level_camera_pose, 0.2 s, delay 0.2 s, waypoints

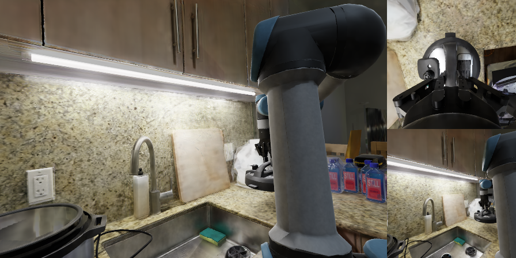R 338 156 854, 5 100 4, 54 1 -84, 25. Camera 367, 0 -1 100, 100 5 0
R584539463505600504554501416025

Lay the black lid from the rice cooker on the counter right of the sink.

R602557476505600504550501413000
